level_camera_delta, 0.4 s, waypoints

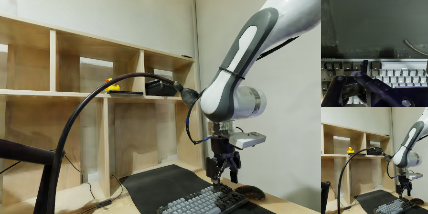R 206 240 484, 1 100 -2, -86 0 -52, 87. Camera 370, 0 -7 100, 100 5 0

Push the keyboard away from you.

R502526502501500501501
